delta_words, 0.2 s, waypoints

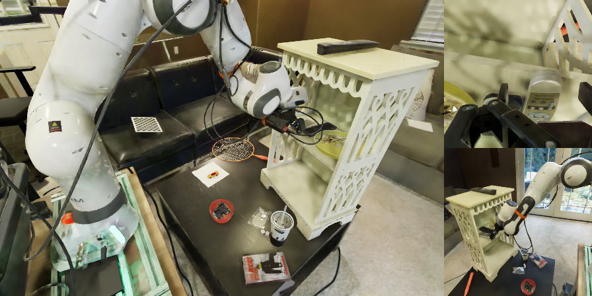R 288 486 796, 42 86 31, -60 0 80, 76. Camera 912, -1 59 81, 100 2 0

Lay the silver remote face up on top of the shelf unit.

R right 12 down 11 away 12 tipaway 1 ccw 1 tipright 1 close 1
